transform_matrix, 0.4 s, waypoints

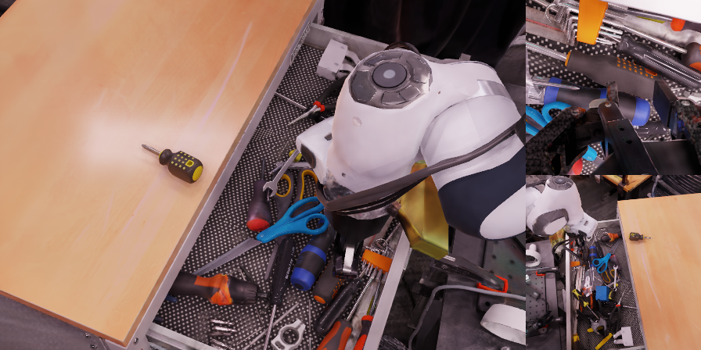R 344 195 -44, 3 1 -100, -17 99 1, 31. Camera 313 591 713, 19 -53 -83, -94 -34 0
matrix: -0.986 -0.167 0.026 0.344 -0.167 0.986 0.014 0.195 -0.028 0.010 -1.000 -0.044; gripper: 0.031

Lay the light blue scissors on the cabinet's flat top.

matrix: -0.739 -0.673 0.044 0.451 -0.671 0.740 0.040 0.168 -0.060 0.000 -0.998 -0.047; gripper: 0.030
